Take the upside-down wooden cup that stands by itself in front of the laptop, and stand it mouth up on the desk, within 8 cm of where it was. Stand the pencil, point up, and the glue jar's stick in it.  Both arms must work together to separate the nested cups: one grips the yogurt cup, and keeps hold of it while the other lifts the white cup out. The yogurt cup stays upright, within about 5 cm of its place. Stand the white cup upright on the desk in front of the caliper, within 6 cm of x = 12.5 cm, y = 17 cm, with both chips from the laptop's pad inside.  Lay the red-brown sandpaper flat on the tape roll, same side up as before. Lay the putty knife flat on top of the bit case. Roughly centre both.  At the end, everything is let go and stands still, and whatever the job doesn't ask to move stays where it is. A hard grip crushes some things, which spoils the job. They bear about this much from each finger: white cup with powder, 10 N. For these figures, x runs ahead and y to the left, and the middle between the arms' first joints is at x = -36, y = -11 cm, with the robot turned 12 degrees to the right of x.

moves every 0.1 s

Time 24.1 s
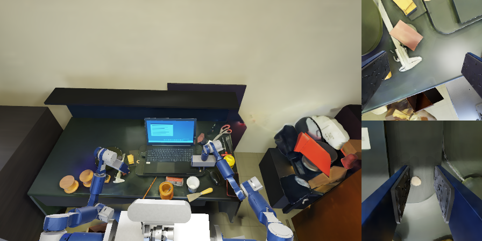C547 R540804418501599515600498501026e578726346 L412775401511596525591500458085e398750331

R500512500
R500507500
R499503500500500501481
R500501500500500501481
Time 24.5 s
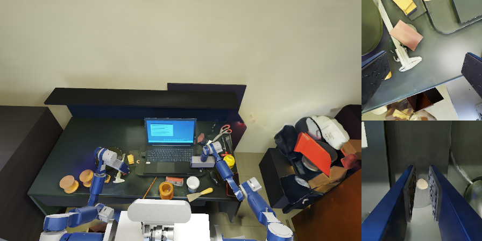C547 R539807418500599516600500502013e578726345 L412775401511596525591500458085e398750331

R501501500500500500494
hold
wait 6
R499485499
R499470497
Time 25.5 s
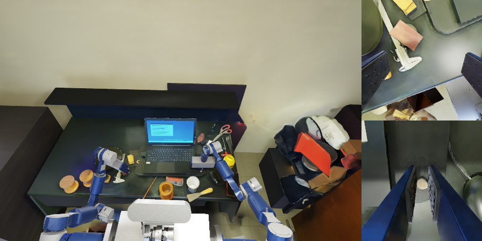C547 R539804416501599514600499502012e578726345 L412775401511596525591500458085e398750331

R494461481497499499490
R486454468495498499490
R483457459494497500504
R481460456494496500500
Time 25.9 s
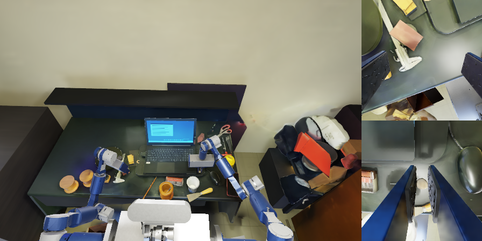C547 R533785403501600508600499505012e580725346 L412775401511596525591500458085e398750331

R478473452494496499490
R477487447493496499490e485513491
R484502464495497500504e489515490
R491516480497498500500
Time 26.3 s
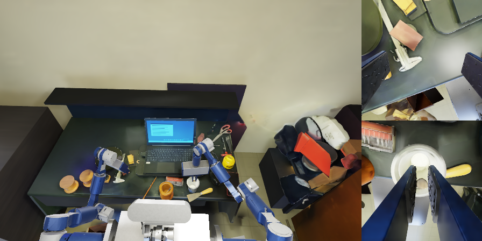C547 R524781385501600500599499511012e575728344 L412775401511596525591500458085e398750331

R497511493499499500490
R499503498
R500500499500500500504
hold
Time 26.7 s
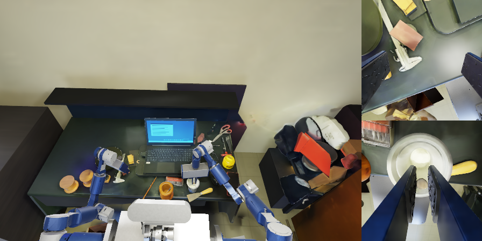C547 R524783384501600498599499511012e575730343 L412775401511596525591500458085e398750331

R500500501500500500490
hold
R499508501500500500504
R497516503
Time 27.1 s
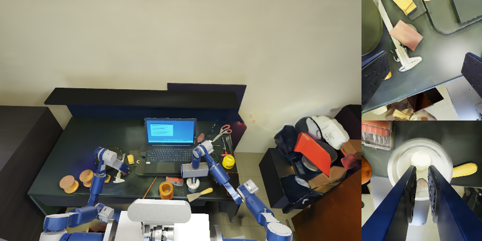C547 R524785385501600499599499510012e575730342 L412775401511596525591500458085e398750331

R498523502500500500490
R500527500
R500523499500500500504
R500518500
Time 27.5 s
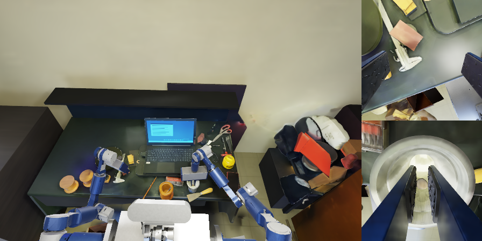C547 R523795385500600499599500510012e575734340 L412775401511596525591500458085e398750331

R500510500500500500490
R500503500
R500500500500500500504
hold
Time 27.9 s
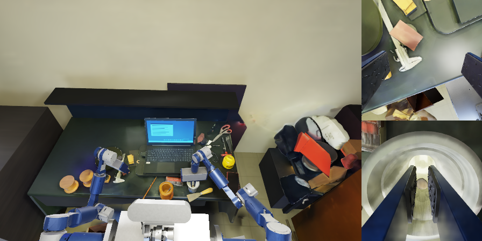C547 R523796385500600499599500510012e575734339 L412775401511596525591500458085e398750331

R500500500500500500514
R500500500500500500505
hold
hold
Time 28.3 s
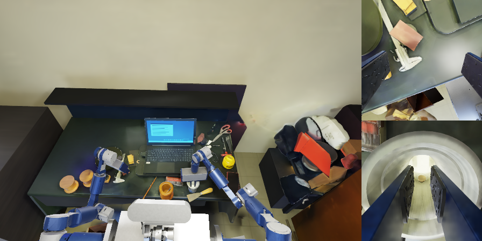C547 R523796385500600499599500510018e575734339 L412775401511596525591500458085e398750331

hold
hold
hold
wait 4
R500485500500500500491
